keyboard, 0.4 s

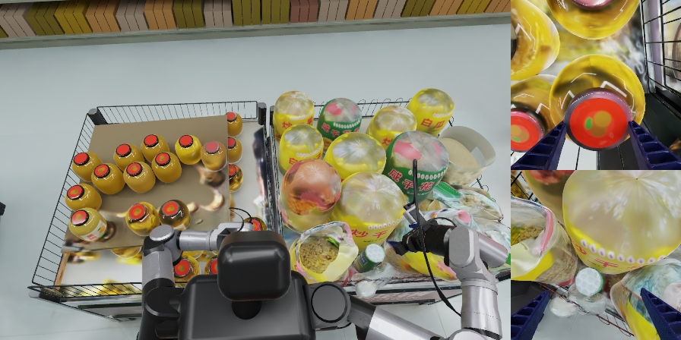R 470 1004 360, -28 84 47, 85 -1 53, 103. L -63 1238 343, 1 99 12, 99 1 -15, 68. Camera 1408, -2 85 53, 100 2 0

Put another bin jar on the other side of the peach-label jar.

L> a6 r72 w20 x41
